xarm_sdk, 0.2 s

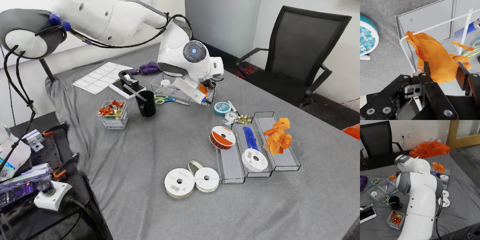R 803 -112 112, 49 45 -75, -28 89 35, 39. Camera 275 -732 627, 39 63 -67, 82 -57 -6
arm.set_servo_cartesian([803.2, -111.5, 111.6, 155.1, 34.6, -177.1])
arm.set_gripper_position(380)

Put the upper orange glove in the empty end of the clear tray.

arm.set_servo_cartesian([801.5, -109.9, 109.1, 155.4, 34.4, -176.7])
arm.set_gripper_position(3)
